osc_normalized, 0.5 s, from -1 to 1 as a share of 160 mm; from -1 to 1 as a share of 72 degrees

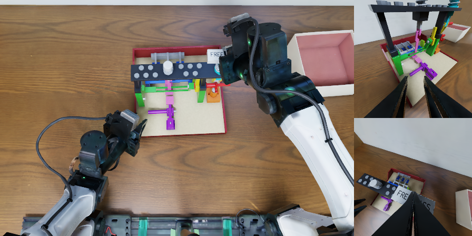R 397 -92 292, 73 30 -61, 39 -92 1, 0. L 286 129 115, 78 -51 -35, -54 -84 3, 31. Camera 24 27 900, 32 0 -95, 0 -100 0

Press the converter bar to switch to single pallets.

[-0.002, 0.004, 0.000, 0.000, 0.000, 0.000, 1.00, 0.000, 0.000, 0.000, 0.000, 0.000, 0.000, 0.32]
